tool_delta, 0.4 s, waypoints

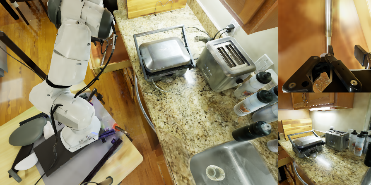R -313 904 843, 1 100 4, -99 1 12, 40. Camera 871, 0 90 43, 100 0 0

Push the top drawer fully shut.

R602605485519503470499
